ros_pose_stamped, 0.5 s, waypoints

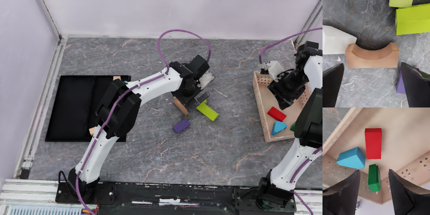R 338 -400 107, 12 12 -99, 74 -67 1, 43. L 361 -31 50, 28 -19 -94, -75 -66 -9, 83. Camera -184 24 955, 50 3 -87, 4 -100 -1
right_pose: {position: {x: 0.3376, y: -0.4004, z: 0.1069}, orientation: {x: -0.910, y: -0.406, z: -0.080, w: 0.032}}
right_gripper: {position: 0.0432}
left_pose: {position: {x: 0.3608, y: -0.0313, z: 0.0501}, orientation: {x: 0.895, y: -0.411, z: 0.171, w: 0.030}}
left_gripper: {position: 0.0832}

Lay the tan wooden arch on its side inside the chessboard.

right_pose: {position: {x: 0.3384, y: -0.4005, z: 0.1069}, orientation: {x: -0.910, y: -0.407, z: -0.079, w: 0.030}}
right_gripper: {position: 0.0439}
left_pose: {position: {x: 0.3636, y: -0.0290, z: 0.0315}, orientation: {x: 0.896, y: -0.409, z: 0.170, w: 0.032}}
left_gripper: {position: 0.0840}
